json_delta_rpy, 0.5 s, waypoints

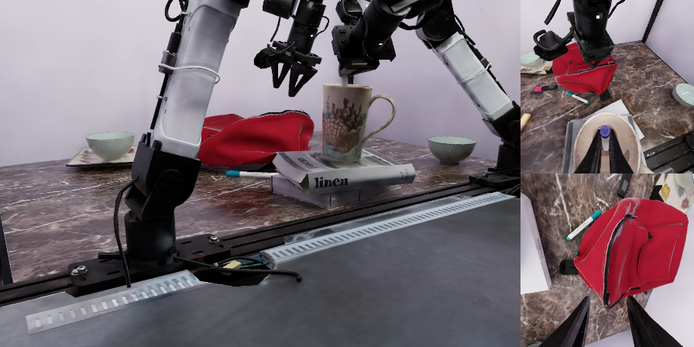R 343 -37 195, 31 16 -94, 92 19 34, 49. L 126 -27 239, 80 -24 -56, -28 -96 0, 11. Camera -552 563 269, 83 -49 -25, -51 -86 -1

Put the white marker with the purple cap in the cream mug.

{"right": {"grip": 0.54}, "left": {"position": {"x": 2.9, "y": -3.8, "z": -15.4}, "rotation": {"roll": 0.0, "pitch": 0.3, "yaw": 0.4}, "grip": 0.07}}
